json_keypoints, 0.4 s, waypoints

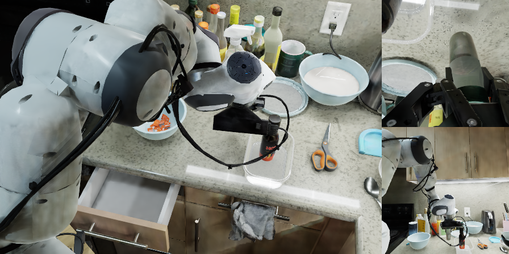R 664 124 113, 42 29 -86, -59 81 -2, 40. Camera -2 -335 899, 49 47 -74, 70 -72 0
{"arm": {"points": [613.2, 88.7, 215.6, 681.7, 99.3, 113.1, 646.1, 148.0, 112.1]}}

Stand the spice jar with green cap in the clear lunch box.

{"arm": {"points": [524.6, 1.7, 284.7, 574.8, 29.2, 178.7, 563.6, 45.7, 179.6]}}
